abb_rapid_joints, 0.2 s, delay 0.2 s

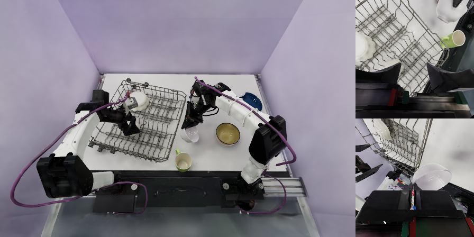R joints 32 102 89 -61 -32 42, 244 -20 186, -9 58 -81, -13 -81 -57, 5. L joints 3 77 61 -56 48 51, 262 213 173, 25 -73 -63, -86 -47 21, 83. Camera -111 12 857, 51 0 -86, 0 -100 0
T_ROB_R: MoveAbsJ [31.6,102.2,88.7,-61.2,-32.1,42.4], vmax, fine, tool0;
T_ROB_R: g_MoveTo 5.3;
T_ROB_L: MoveAbsJ [3.4,76.7,60.7,-56.0,48.3,50.6], vmax, fine, tool0;
T_ROB_L: g_MoveTo 83.3;

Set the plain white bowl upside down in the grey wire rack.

T_ROB_R: MoveAbsJ [28.9,100.8,90.4,-48.0,-53.2,43.8], vmax, fine, tool0;
T_ROB_R: g_MoveTo 0.0;
T_ROB_L: MoveAbsJ [1.9,68.8,51.5,-36.2,67.2,18.5], vmax, fine, tool0;
T_ROB_L: g_MoveTo 77.7;
